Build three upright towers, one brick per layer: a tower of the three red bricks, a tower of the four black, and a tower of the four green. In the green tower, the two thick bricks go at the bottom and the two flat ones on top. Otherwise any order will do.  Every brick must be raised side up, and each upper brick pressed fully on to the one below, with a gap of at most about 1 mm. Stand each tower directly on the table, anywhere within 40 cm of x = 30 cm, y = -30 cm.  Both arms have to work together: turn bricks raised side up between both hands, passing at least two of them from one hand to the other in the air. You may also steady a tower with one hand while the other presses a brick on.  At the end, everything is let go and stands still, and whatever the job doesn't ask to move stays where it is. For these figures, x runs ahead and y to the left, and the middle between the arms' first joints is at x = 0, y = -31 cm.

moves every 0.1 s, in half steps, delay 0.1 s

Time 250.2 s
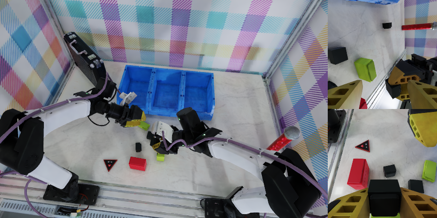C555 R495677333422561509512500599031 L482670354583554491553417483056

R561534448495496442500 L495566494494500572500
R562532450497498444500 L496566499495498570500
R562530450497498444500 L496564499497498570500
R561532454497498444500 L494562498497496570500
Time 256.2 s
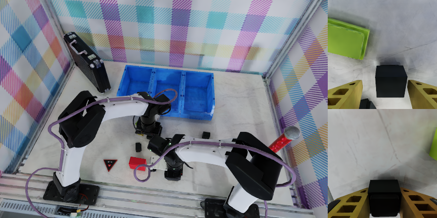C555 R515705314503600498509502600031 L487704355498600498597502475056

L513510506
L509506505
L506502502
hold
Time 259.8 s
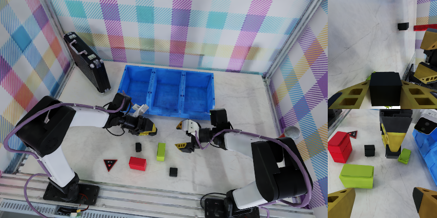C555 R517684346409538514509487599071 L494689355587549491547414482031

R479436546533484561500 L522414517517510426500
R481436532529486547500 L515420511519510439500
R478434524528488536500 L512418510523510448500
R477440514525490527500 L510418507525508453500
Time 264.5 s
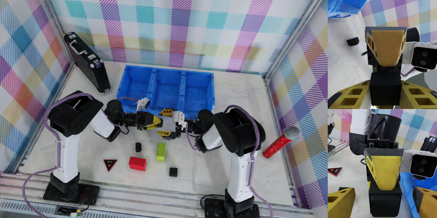C555 R498677357401500511510474596071 L500676357599502489499403476031

hold
hold
hold
R500500500500500500468
R498500499500500500468
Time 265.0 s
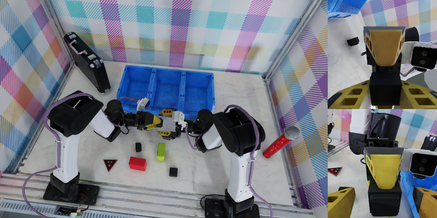C555 R497677357401501511510474596064 L500676357599502489499403476031

R498500499500500500467
R498500499500500500484
R498500499500500500491
R498500499500500500494
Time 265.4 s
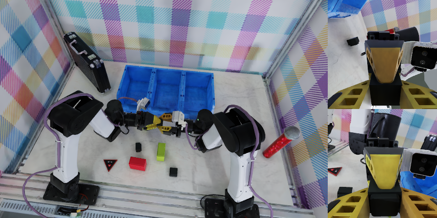C555 R497677357401501511510474596031 L500676357599502489499403476031

R498500499500500500494
R498500499500500500494
R498500499500500500504 L497500501500500500526
L496500501500500500526
R507500498 L487500502500500500516
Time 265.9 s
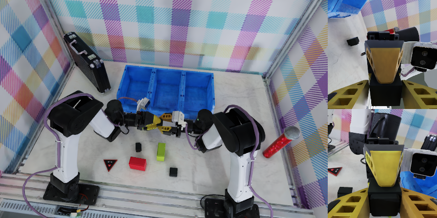C555 R497677357401501511510474596031 L500676357599502489499403476048

R517500499 L479500502
R532502491497502489500 L462502501504502501500
R544506480496502480500 L446504499509502505500
R547508465494504465500 L441510494519508514500
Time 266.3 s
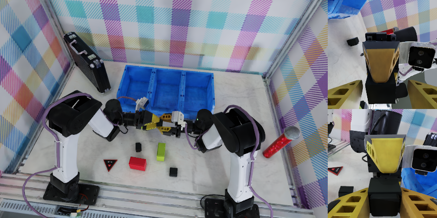C555 R498678357401503511510477597031 L498675358599502490499403474055

R544508455495504456500 L446514485527514521500
R537524444489504448500 L454524473531520529500
R538548441483506442500 L458538468531522533500
R536560438478506438500 L458550466530522539500
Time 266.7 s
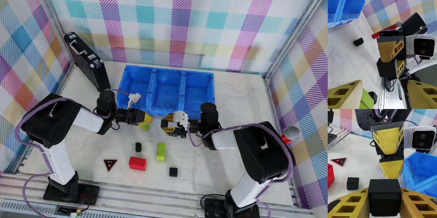C555 R503674353403521515509475596031 L491672358599511488505410456055

R533554437480504439500 L452554460529524541500
R528540440483504440500 L446548453533524542500
R530530440487504441500 L442544452539524544500
R531526443487504441500 L441540450539524544500
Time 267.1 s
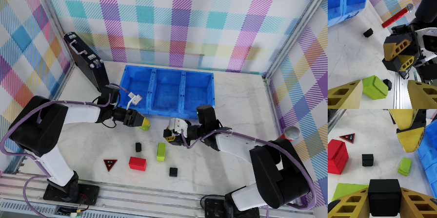C555 R506681345415550515507483598031 L487675356594529483513422439055

R532522445487506441500 L443538448537522543500
R533518448489506442500 L446538453533520542500
R533516448489506444500 L448534460533520540500
R535514448490508444500 L452530466534520538500
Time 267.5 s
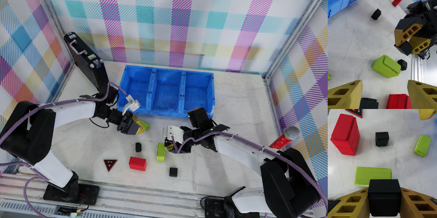C555 R509685337433574511504488599031 L480679351585550484519442421055

R535512450490510444500 L456526467534520538500
R537510451490512446500 L458524468535518536500
R535508455490514446500 L459528464534520538500
R537510457488516446500 L458534459532518538500
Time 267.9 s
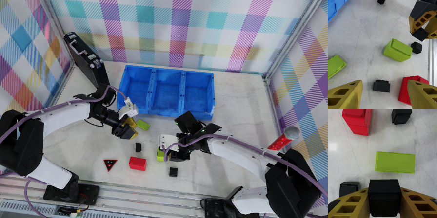C555 R511688329457590508502492600031 L475680349575566492520466408055

R535516455487516443500 L455544456529518541500
R536526453484516445500 L456548459529516541500
R534526454487514448500 L463548465528516538500
R531518468489514461500 L469542471517510531500
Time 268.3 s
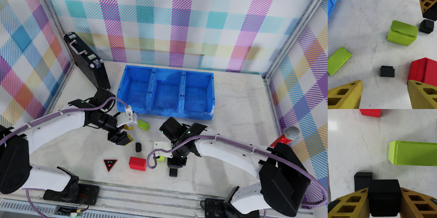C555 R512691322481598504504496600031 L470682345562578501514490402055

R524514476493512475500 L479544481509506524500
R518510483497510484500 L487544488503502518500
R510512482497506489500 L494542487500502513500
R508514482497504491500 L499536491501502509500
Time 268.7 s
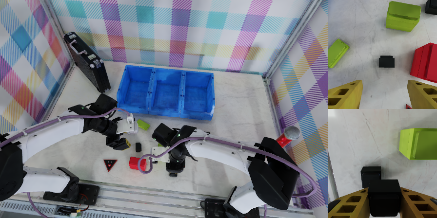C555 R514693319494600503507498600031 L468686343554584506511500401055

R507516483494504492500 L502532494502500507500
R507516483495504494500 L505532497
R507516483495502494500 L505534497
R507516485 L507532498494498505500
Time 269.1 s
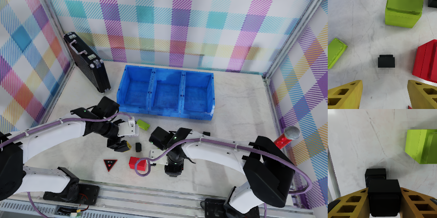C555 R513695317497600502508498600031 L468688342552585508509504400055

R508514488 L504532495492498504500
R509512490 L502530492491496503500
R511510493 L498528493491496503500
R511510493 L497528491490496505500
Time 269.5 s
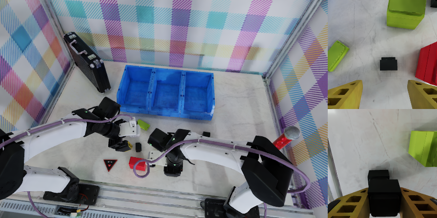C555 R513696316498600501508499600031 L469689343553585509508505400055

R511510493 L497528491490496505500
R511510493 L497528491490496505500
R506506495 L497524491490496505500
L498514493493498502500
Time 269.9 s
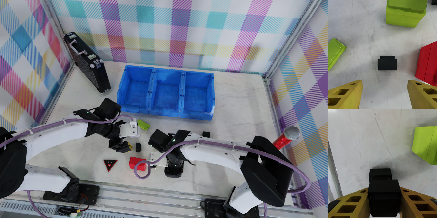C555 R514697315499600501509499600031 L469691342551585507509503400055

L501504498
hold
hold
hold
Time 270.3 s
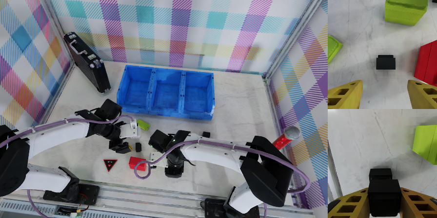C555 R514697315499600501509499600031 L469692342551586506510502401055

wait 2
R503504497 L506508500
R504508493499500497500 L513516500
R504506493 L519526500
R501502496 L523530499
L522528503501500498500
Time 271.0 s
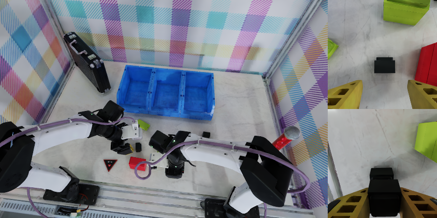C555 R514698315499600500509500600031 L470695341550586505509500400055

L521522507
L514512509
L512508508
L510510507
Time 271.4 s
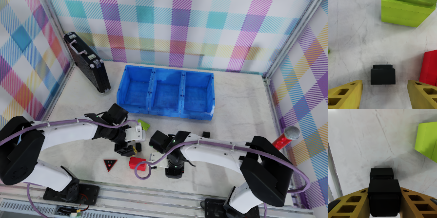C555 R514698315499600500509500600031 L473699341551586504509499400055

L511516506
L510518503
L510516503
L507510504
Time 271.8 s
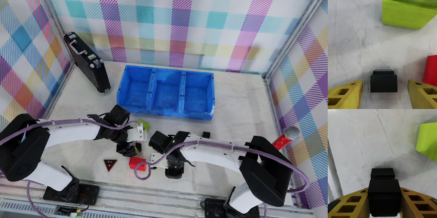C555 R514698315500600500509500600031 L475701342552586504509499400055

L503506505
L501504504
L499502504
L499504504
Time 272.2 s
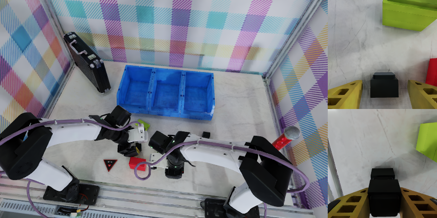C555 R514698315500600500509500600031 L476701342552585504509500400055

L497504503
hold
hold
hold
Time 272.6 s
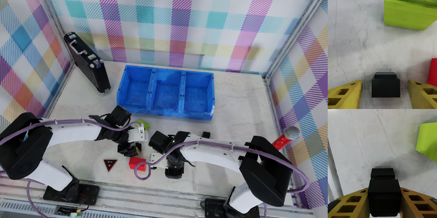C555 R514698315500600500509500600031 L475702342551586505509500400055

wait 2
R503508499499500497500
R503512497495500494500
R506516495495500494500
R505516497495500494500
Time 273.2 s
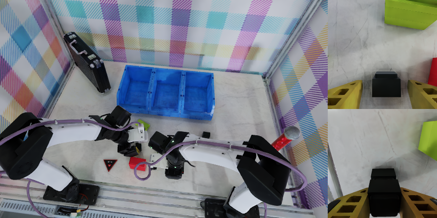C555 R515699314501600499509501600031 L475702342551586506510501400055

R505514497495500494500
R506518495494500492500
R506516495495500494500
R503512497
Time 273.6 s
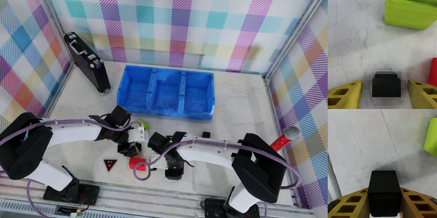C555 R515700314504600497509502600031 L475702342551586506510501400055

R505512497
R505512497
R505512497
R503512497
R503512497
R505512497
R505512497
R503512497
R503512497
R503512497
R503512497
R503512497
R503508499499500497514 L501500498501502498479
R501504498498500499506 L501500498501502498479
R497496501501500503520 L503498499501502498478
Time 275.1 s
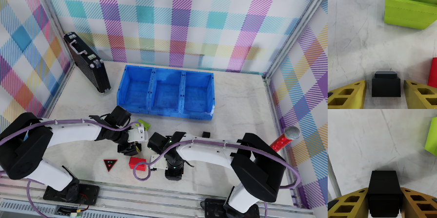C555 R515701314505600497509503600037 L475702342551586505510501400041

R494482505506500508514 L504496501501502498489
R490470505505500510510 L504496501501502498493
R487460508507500511500 L503496503501502498494
R486438510507500511500 L507484504501502496494
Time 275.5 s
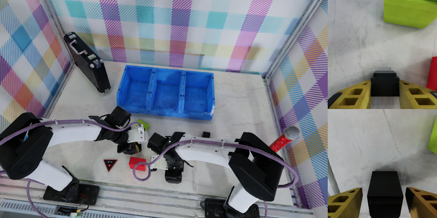C555 R515701314505600497509503600053 L475702342551586505510500400031

R484418510507500511500 L508470507503500497504
R486406512504502514500 L506446508504498493500
R490406512500506515500 L501422511507496490500
R498418512488516519500 L482412505515490480500
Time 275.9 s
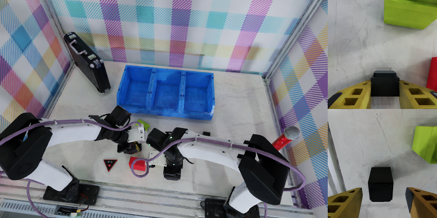C555 R513693315501600499509501600053 L475701342551586506509501400031

R500426515479524525500 L461416496519484473500
R497430522473532533519 L459428477519478468500
R489430522469532538519 L468438462519474466500
R483428522470532543510 L506438460521472461500
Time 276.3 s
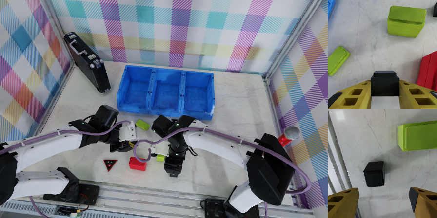C555 R514686320494599491521510597067 L471689340561577519516512402031

R479430521469532545500 L534434467526468458500
R479434521467532544500 L556438476529464457500
R477434520465532543500 L563440493529456455500
R474436523465534543500 L567442513530450451500
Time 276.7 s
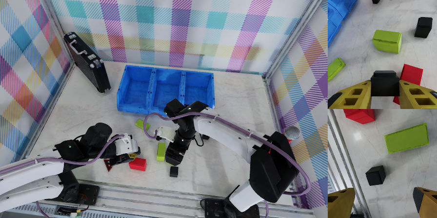C555 R513679325475595481535527589072 L477683329572562529522519404031

R474440523465534543500 L573438527532444447500
R473440525465534543500 L576434545533444443500
R473438525467532544500 L570438552528446446500
R475446519474524536500 L548428555523454447500
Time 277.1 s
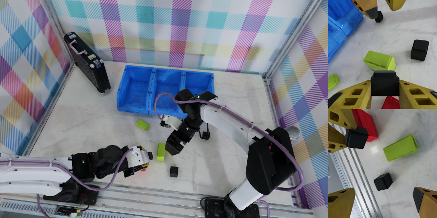C555 R512674330456586474545546577072 L489685325575549544534528410031

R472446521474524536500 L534416553518462449500
R472446523473526538500 L526418544515472454500
R474450521479524533500 L516438535508478467500
R472460516484520531500 L509452526506484475500
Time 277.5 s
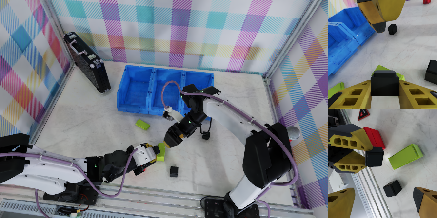C555 R510671333443577470548560564072 L494682329574536556548529418031

R467466511490514526500 L506454521505486478500
R465474512492512525500 L505458518504488480500
R469480513495510523500 L503464518503488484500
R472486510496508520500 L501466517503488484500
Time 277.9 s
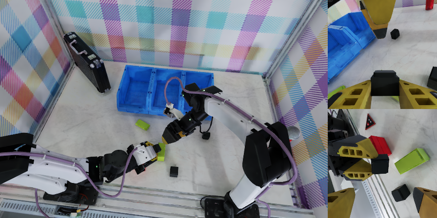C555 R507669334437572470549567556072 L495680330575532558551529419031

R473492504498506518500 L502470513502490486500
R475496500499504516500 L503476509501492490500
R475494498500500515500 L503484505500496494500
R477488501501500515500 L504490501
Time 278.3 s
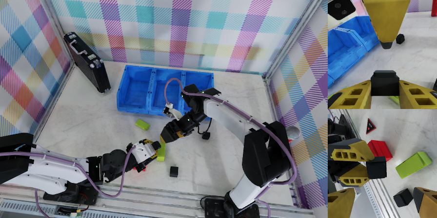C555 R506670335435570471550568553072 L495677332573528562556527422031

R480484502501500515500 L504492499
R483484501501500515500 L503494499
R485484500501498515500 L503496499
R485484500502498513500
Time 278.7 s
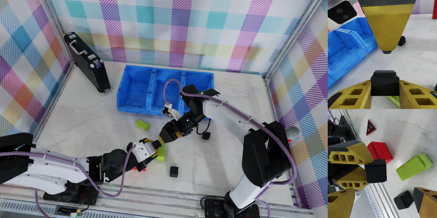C555 R505671335434570472550568553072 L495676332573527563557526422031

R485484500502498513500
R488484498500498513500
R492488499501498509500
R494490498
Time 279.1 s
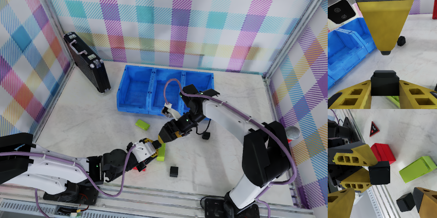C555 R504670335432567471547571553072 L495676332573527563557526422031

R498494499
R500496500
hold
L501504498
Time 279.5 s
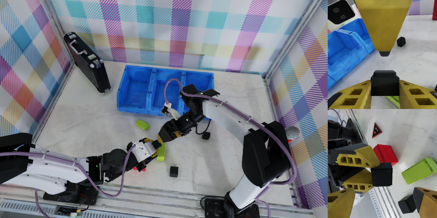C555 R503669335430566471545572553072 L495675332573527563557526422031

L501504498
L501504498
R497502497
R491506495
R482514492504500499500
R475516492506500500500
R476516497507502498500
R479512502507504498500
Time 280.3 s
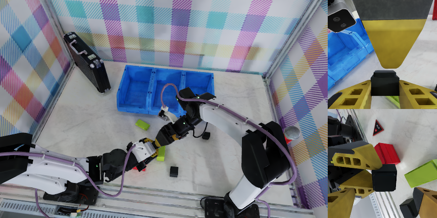C555 R501671332431566469544572554072 L495675332573527563557526422031

R483512507507506498500
R487512508505506497500
R489512507506506495500
R491510508506506495500
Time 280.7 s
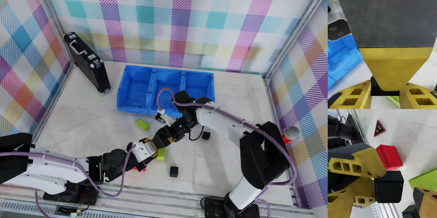C555 R497674331430565469543572555072 L495676332573527563557526422031

R491514508504506495500
R493514508504506495500
R495510509504506495500
R499510510504504495500
